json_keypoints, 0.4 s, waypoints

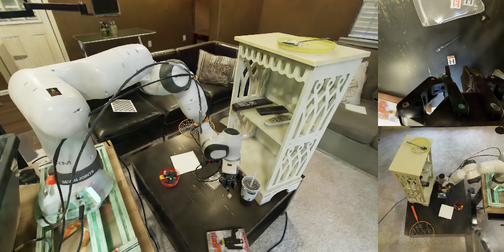R 575 -95 68, -2 -17 -99, 100 -7 0, 25. Camera 82 -498 900, 42 70 -58, 85 -52 -1
{"arm": {"points": [577.2, -75.1, 185.9, 552.9, -93.8, 67.7, 598.0, -97.1, 67.6]}}

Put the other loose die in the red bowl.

{"arm": {"points": [574.9, -77.0, 187.8, 550.3, -94.2, 69.4, 595.9, -97.3, 69.2]}}
